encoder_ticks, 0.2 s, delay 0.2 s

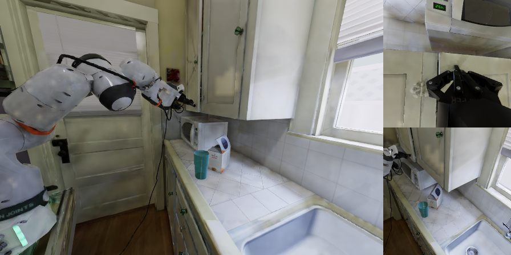R joints -31 50 69 -77 -109 138 73, 878 168 401, 90 -7 -42, 8 100 0, 0. Camera 216 -617 415, 62 76 -19, 78 -63 1
1693,2621,2836,1175,813,3618,2876,0

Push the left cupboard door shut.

1740,2666,2819,1247,799,3630,2848,0
